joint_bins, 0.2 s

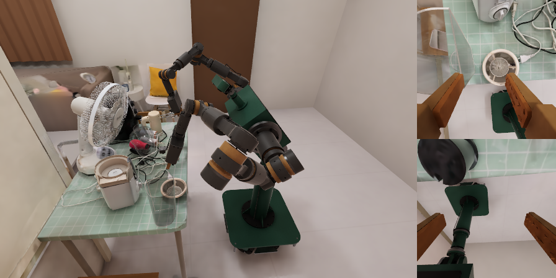R joints 67 75 145 78 137 -83 -130, 536 -255 192, -31 2 -95, -6 -100 0, 72. L joints -93 60 22 -116 -114 73 -73, 570 267 242, 35 -2 -94, -8 -100 -1, 36. Base. Head 8 52. Camera 460 929 808, -7 -82 -56, -100 9 0

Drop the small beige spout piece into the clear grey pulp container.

128 128 128 128 128 128 128 253 131 158 125 135 126 116 110 141 128 128 128 128 128
